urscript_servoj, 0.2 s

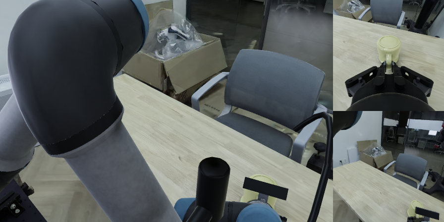R joints -241 -46 111 -163 -45 -78, 560 -359 62, 67 26 -69, 36 -93 0, 15. Camera 37 -528 689, 61 58 -54, 69 -73 0
servoj([-4.1975, -0.8089, 1.9335, -2.8473, -0.7776, -1.3545])
rq_move(209)

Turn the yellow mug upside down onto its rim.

servoj([-4.2058, -0.7971, 1.9377, -2.8597, -0.7587, -1.3625])
rq_move(254)
